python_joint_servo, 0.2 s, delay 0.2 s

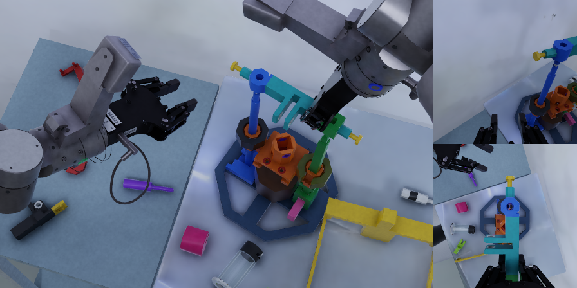R joints 128 14 -127 -69 76 50 59, 499 -35 283, 8 25 -97, 95 -31 0, 18. L joints -24 56 26 -122 -68 43 10, 505 144 211, 74 -52 -43, -57 -82 1, 31. Camera 104 -29 1031, 39 12 -91, 29 -96 0
right.servo_j([2.242, 0.242, -2.218, -1.196, 1.334, 0.867, 1.031])
right.gripper.move(0.018)
left.servo_j([-0.424, 0.985, 0.457, -2.130, -1.188, 0.744, 0.166])
left.gripper.move(0.031)

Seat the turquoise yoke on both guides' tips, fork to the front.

right.servo_j([2.226, 0.250, -2.214, -1.213, 1.344, 0.863, 1.004])
right.gripper.move(0.000)
left.gripper.move(0.032)
